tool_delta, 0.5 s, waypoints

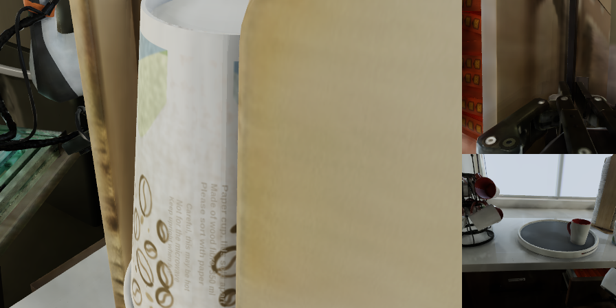R -131 594 722, 26 79 -55, -62 57 53, 10. Camera 483, 0 53 85, 100 0 0

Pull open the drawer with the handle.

R509581457496500500490
